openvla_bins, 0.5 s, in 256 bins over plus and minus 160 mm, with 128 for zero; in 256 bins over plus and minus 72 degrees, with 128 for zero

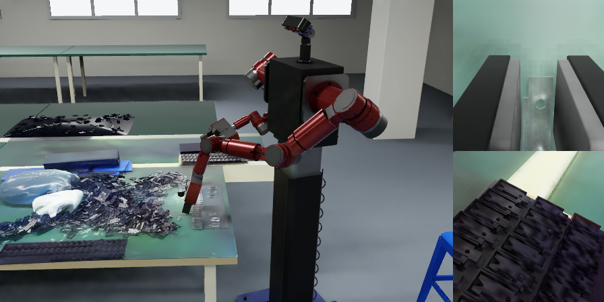R -97 -42 2332, -85 50 -17, -46 -55 69, 78. L -156 225 1832, -31 89 32, 0 -34 94, 11. Camera 855, 0 -94 -34

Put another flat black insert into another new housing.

128 128 128 128 128 128 254 128 127 128 128 128 128 0
